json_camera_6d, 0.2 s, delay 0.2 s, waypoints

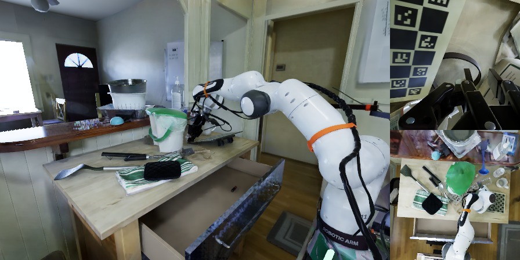R -25 63 1156, -40 92 2, -51 -20 -84, 28. Camera 403, 0 -97 -26
{"arm": {"position": [-0.025, 0.063, 1.156], "rotation": [0.761, 0.348, -0.547, -0.508, -0.202, -0.837], "gripper": 0.028}}

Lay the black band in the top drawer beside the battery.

{"arm": {"position": [-0.025, 0.063, 1.156], "rotation": [0.766, 0.352, -0.538, -0.498, -0.203, -0.843], "gripper": 0.025}}
